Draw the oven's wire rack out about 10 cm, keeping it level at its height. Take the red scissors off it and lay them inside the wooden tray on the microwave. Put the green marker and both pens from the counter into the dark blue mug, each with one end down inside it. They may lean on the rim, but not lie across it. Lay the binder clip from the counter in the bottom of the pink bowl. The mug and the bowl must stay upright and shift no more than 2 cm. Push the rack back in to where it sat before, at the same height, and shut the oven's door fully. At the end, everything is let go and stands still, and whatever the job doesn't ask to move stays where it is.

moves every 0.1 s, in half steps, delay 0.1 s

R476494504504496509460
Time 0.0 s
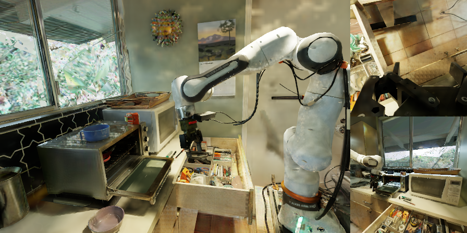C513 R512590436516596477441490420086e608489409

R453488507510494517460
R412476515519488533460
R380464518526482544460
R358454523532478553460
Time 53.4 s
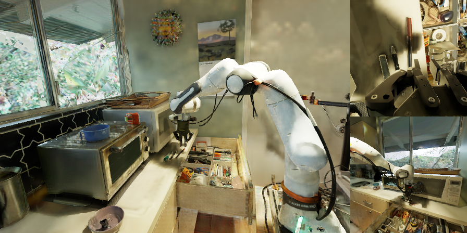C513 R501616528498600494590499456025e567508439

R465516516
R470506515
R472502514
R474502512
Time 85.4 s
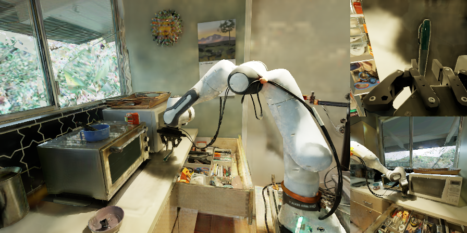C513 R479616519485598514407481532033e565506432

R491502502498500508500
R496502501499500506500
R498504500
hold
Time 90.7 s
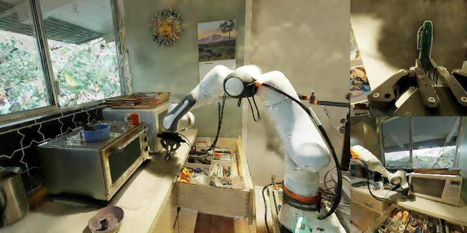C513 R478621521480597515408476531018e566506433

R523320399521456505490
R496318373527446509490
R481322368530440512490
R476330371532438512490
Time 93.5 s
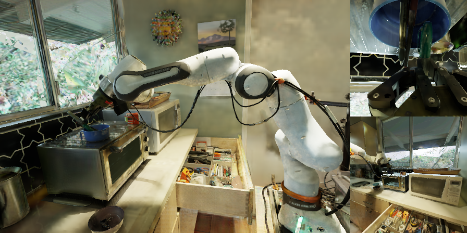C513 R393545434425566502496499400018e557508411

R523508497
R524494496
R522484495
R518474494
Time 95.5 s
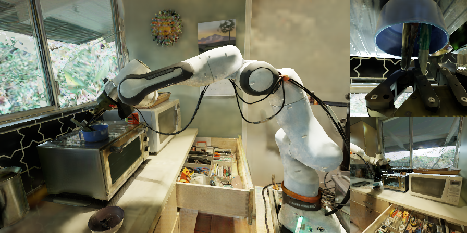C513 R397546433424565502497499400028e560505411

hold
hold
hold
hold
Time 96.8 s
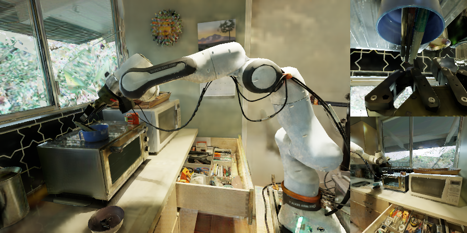C513 R400537433422563501497499400028e565502411

R616494496502502492500
R611504494501502494500
R590508495
R571510497
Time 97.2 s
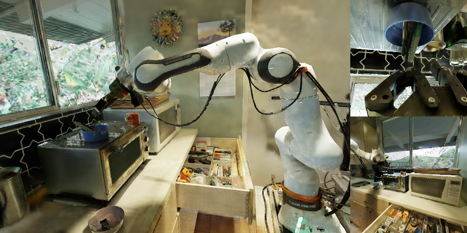C513 R414535432424565501499499400028e576496411

R549510500
R533508502
R520506503
R516504504
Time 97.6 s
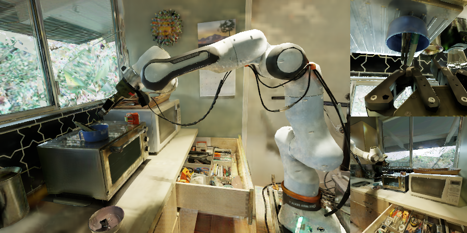C513 R417536432425566500499499400028e580494411

R512502503
R512502503
R512500503
R510500502
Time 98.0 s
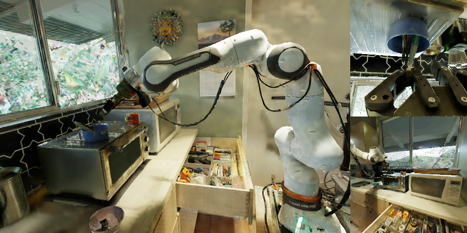C513 R418536432424565502497500400028e581494411

R506498501
hold
hold
hold
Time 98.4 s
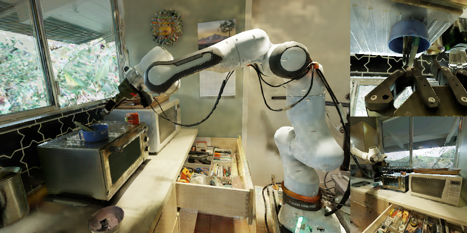C513 R419536432424565502497500400028e582493411

hold
hold
hold
hold
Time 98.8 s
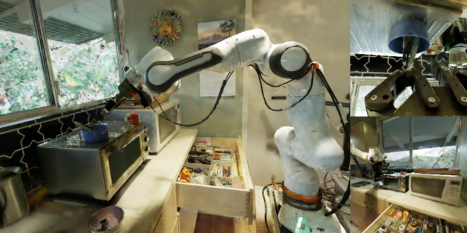C513 R419536432424565502497500400028e582493411

hold
hold
hold
hold
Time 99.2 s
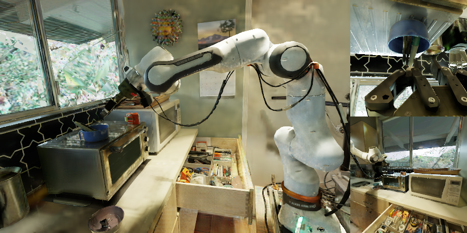C513 R419536432424565502497500400028e582493411

hold
hold
hold
hold
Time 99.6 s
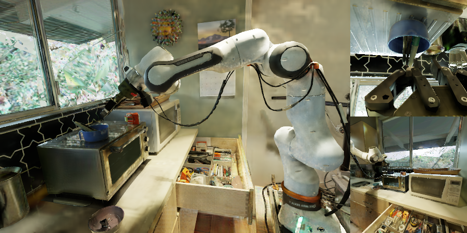C513 R419536432424565502497500400028e582493411

done
